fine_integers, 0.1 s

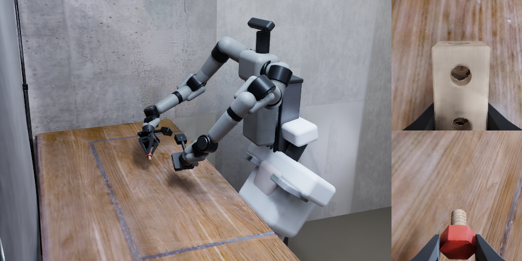R 503 -27 75, 22 79 -57, 53 39 75, 23. L 411 108 56, 7 -74 -66, -100 -5 -5, 30. Camera 927 1693 824, -33 -88 -34, -94 35 0
50343,-2671,7536,-9242,-25596,-14245,2337,41105,10765,5612,17697,-17150,8466,2967

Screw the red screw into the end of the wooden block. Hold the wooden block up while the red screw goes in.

48298,-2120,9924,-7513,-27073,-14078,0,40955,8673,5661,16941,-16541,9209,0
